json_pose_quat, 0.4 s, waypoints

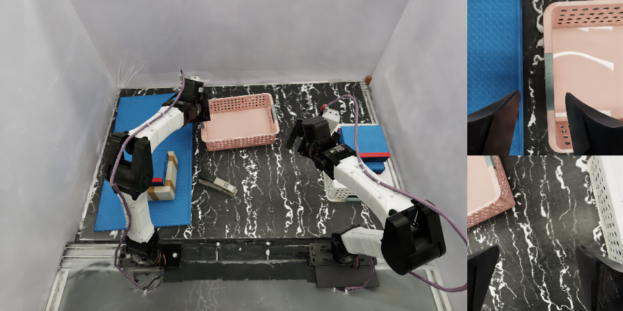R 323 -208 154, 77 -4 -63, -26 -93 -25, 90. L 484 168 126, 70 5 -71, 9 -100 2, 50. Camera -200 -12 960, 52 4 -85, 0 -100 -5
{"right": {"position": [0.323, -0.208, 0.154], "rotation": [0.059, -0.886, 0.173, -0.425], "gripper": 0.090}, "left": {"position": [0.484, 0.168, 0.126], "rotation": [0.007, -0.923, -0.044, -0.382], "gripper": 0.050}}

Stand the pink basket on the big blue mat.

{"left": {"position": [0.498, 0.162, 0.126], "rotation": [0.021, -0.920, -0.051, -0.388]}}
